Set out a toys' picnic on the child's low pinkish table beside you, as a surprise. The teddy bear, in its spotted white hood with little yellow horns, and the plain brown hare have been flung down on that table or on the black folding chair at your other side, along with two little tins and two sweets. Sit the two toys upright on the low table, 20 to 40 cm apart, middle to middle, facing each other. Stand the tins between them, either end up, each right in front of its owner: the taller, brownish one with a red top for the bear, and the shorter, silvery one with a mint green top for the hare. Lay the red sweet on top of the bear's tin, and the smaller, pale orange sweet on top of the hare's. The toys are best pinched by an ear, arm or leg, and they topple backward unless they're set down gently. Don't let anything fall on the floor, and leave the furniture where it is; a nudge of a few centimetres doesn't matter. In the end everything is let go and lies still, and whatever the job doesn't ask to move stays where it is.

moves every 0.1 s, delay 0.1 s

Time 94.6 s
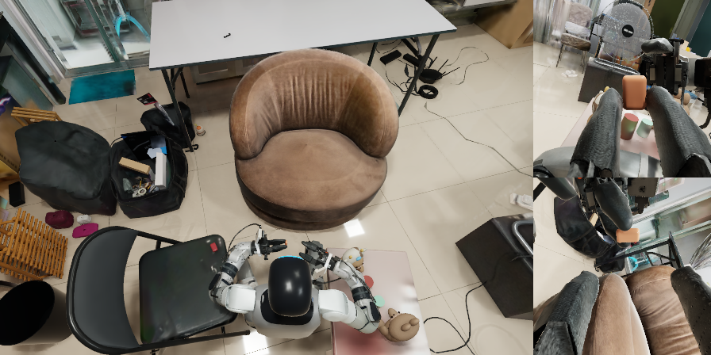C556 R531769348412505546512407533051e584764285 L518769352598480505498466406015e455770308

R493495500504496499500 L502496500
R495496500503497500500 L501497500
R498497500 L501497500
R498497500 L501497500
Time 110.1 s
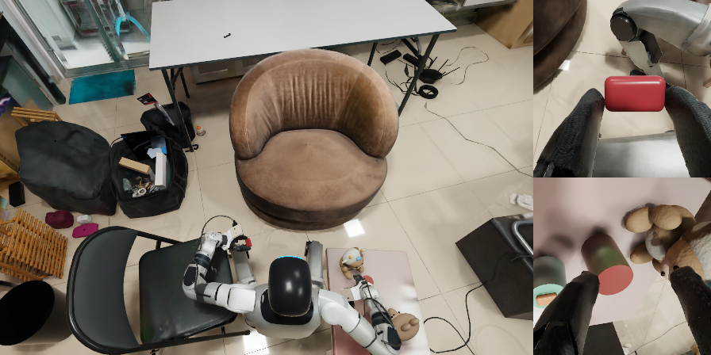C556 R593805323503591542468461586050e587742263 L479784358580559514529483406039e437747308

R461478518513491518500 L535477503506504481490
R473485511509494513500 L522482503505502488490
R473484511509494513500 L521483503504502488490
R469482513510493515500 L524482502505502487490
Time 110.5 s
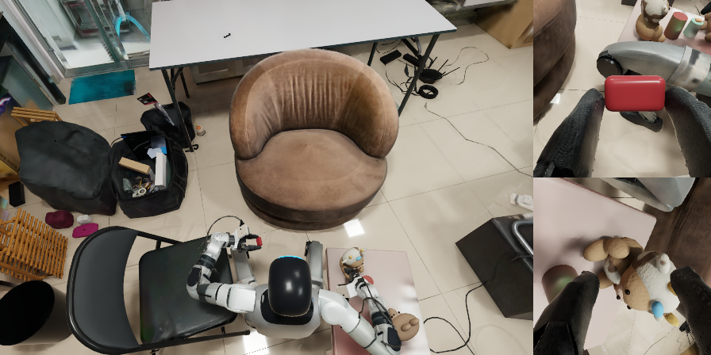C556 R582799328485583553467445577050e587742262 L490780358590543512521482404039e439752308

R475485510508495512500 L519485503504502489490
R473483510508494513500 L518485502505502489490
R469481511509493515500 L521485502504503487490
R462477514512491518500 L527484501504503484490
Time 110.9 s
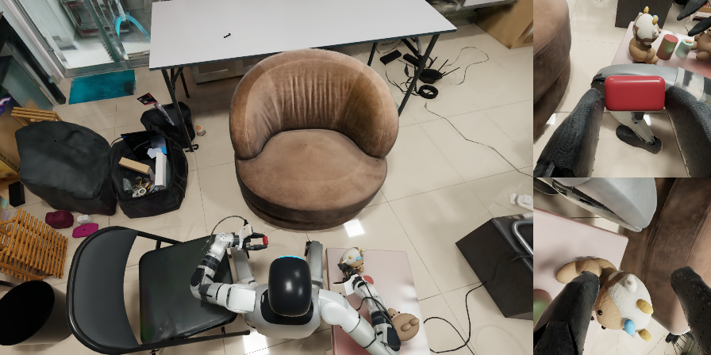C556 R574795332471575559470434569050e587743263 L498777358595530511516482403039e441756309

R461477513512490519500 L526485501504503485490
R462477512512490519500 L524485500504503486490
R464478512512490519500 L524485500504503486490
R468479512512491519500 L522485500504503487490
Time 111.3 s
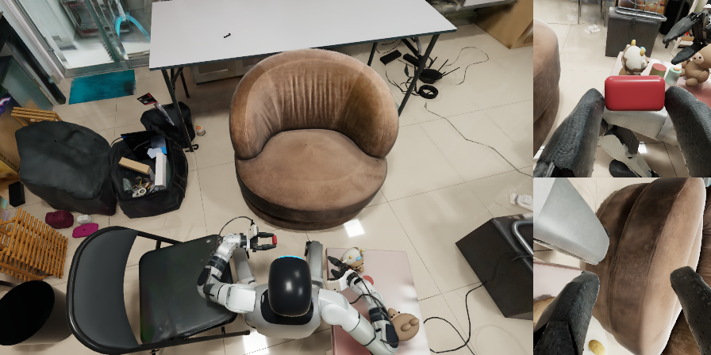C556 R562787339451558565475419553050e588746266 L507774357599513507510482402039e446761311

R469479512512491519500 L521485500504503487490
R470479511512492519500 L519486500504503489490
R470479510512492519500 L519487499503503489490
R470480509512491518500 L517488498503503491490
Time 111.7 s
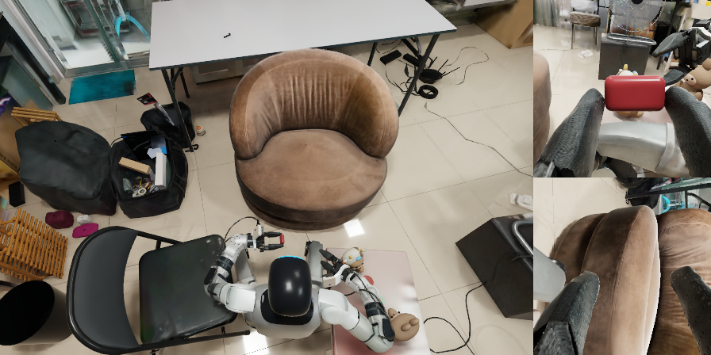C556 R552780344435535567488408536050e587753271 L515770357600499504504483401039e451765312

R470481508512490517500 L516488497503502491490
R472482506510490516500 L513489498503502493490
R475485504508491514500 L510490499503502494490
R479487503507492512500e491516514 L507493499502501496490
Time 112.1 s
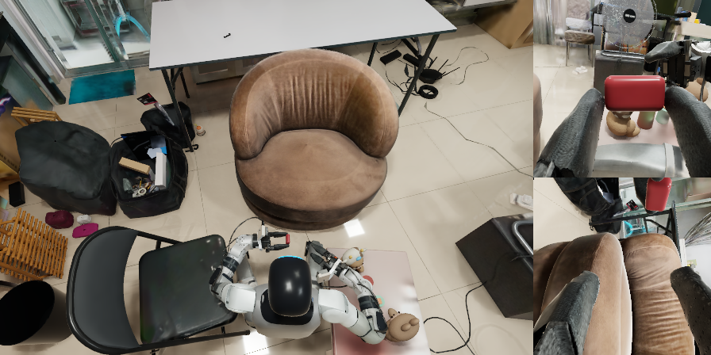C556 R542774349423512563502402521050e586759277 L520768356599489502500485401039e455768313

R486492501504495508500 L505494499502501497490
R489493500503496507500 L503494499
R489492499503496506500 L503495499
R488490500504495506500 L502495499
